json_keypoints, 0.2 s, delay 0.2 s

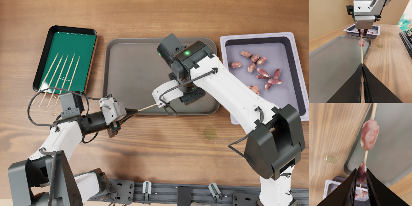R 309 19 109, 2 -1 -100, 83 55 1, 21. L 235 172 103, 42 -84 -33, -89 -45 1, 3. Camera 32 53 880, 29 7 -95, 11 -99 -4
{"right": {"points": [307.2, 20.7, 229.4, 292.0, 7.8, 109.3, 326.4, 30.5, 109.5]}, "left": {"points": [184.5, 273.1, 142.6, 225.3, 166.7, 103.2, 245.5, 177.0, 103.0]}}

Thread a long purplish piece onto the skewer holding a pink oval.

{"right": {"points": [304.7, 29.9, 235.2, 291.8, 26.0, 115.0, 317.0, 42.6, 115.6]}, "left": {"points": [184.5, 273.1, 142.5, 226.5, 167.4, 103.1, 244.4, 176.4, 102.9]}}
